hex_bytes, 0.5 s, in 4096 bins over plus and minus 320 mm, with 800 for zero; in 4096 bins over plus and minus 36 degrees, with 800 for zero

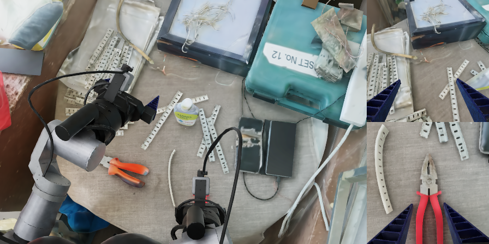R 46 1020 28, 1 92 40, 100 0 -3, 58. L -114 913 324, 43 59 68, 85 -2 -52, 103. Camera 1037, 0 97 25, 100 0 0

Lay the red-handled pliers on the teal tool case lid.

7FF800801800800800FFF800800800800800800000
